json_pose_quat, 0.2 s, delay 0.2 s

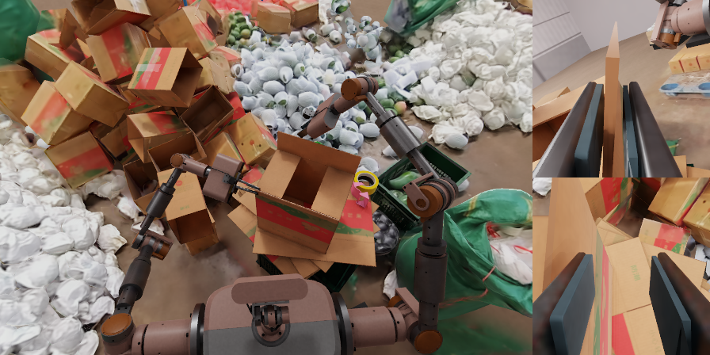R 608 -156 1150, 25 50 -83, 89 -46 -1, 26. L 405 21 1107, -46 -89 0, -80 41 -44, 8. Camera -119 12 1940, 56 -3 -83, -6 -100 -1
{"right": {"position": [0.608, -0.156, 1.150], "rotation": [0.156, -0.817, -0.496, -0.251], "gripper": 0.026}, "left": {"position": [0.405, 0.021, 1.107], "rotation": [0.505, 0.220, -0.672, 0.494], "gripper": 0.008}}

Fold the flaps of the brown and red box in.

{"right": {"position": [0.590, -0.148, 1.145], "rotation": [0.157, -0.816, -0.495, -0.253]}, "left": {"position": [0.421, 0.013, 1.113], "rotation": [0.567, 0.306, -0.637, 0.423], "gripper": 0.007}}
